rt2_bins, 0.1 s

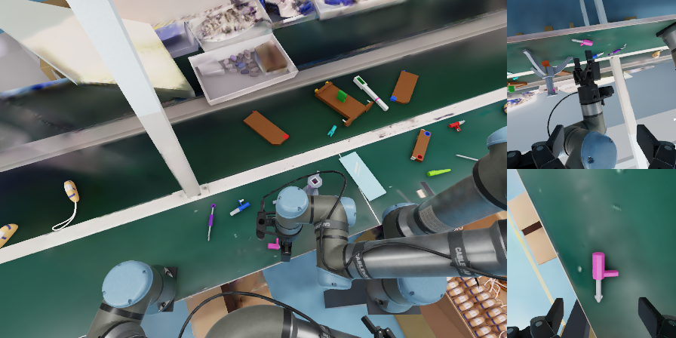R 136 -48 57, -9 1 -100, 99 -8 -9, 88. L -105 -169 250, 83 50 -23, -46 86 22, 88. Camera -80 39 1008, 46 1 -89, -1 -100 -2

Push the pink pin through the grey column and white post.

0 128 128 127 127 127 128 12 128 128 128 128 128 128 0
